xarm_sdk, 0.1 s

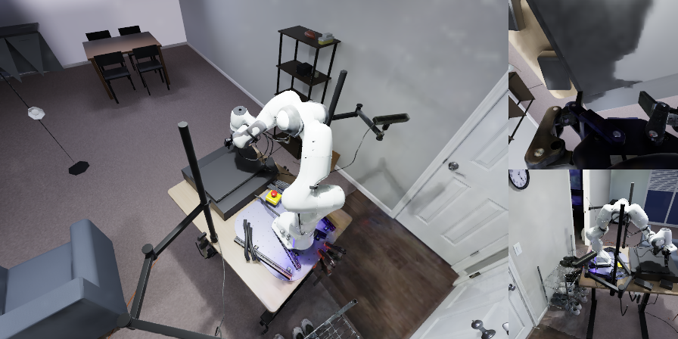R 125 661 170, 10 31 -95, -95 32 1, 87. Camera -542 -226 1141, 47 49 -73, 73 -68 0
arm.set_servo_cartesian([124.8, 661.4, 170.3, 179.5, 18.8, -108.8])
arm.set_gripper_position(847)

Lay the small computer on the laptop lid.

arm.set_servo_cartesian([178.8, 642.0, 209.9, 179.9, 15.9, -113.0])
arm.set_gripper_position(845)
